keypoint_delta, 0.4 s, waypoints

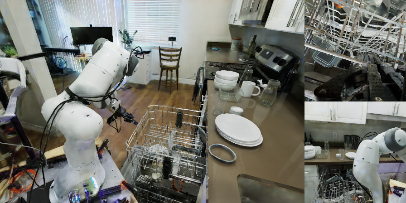R -109 664 878, 81 52 -27, 12 30 95, 0. Camera 484, 1 48 88, 100 -2 0

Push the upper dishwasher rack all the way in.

R545514491499503505498500496
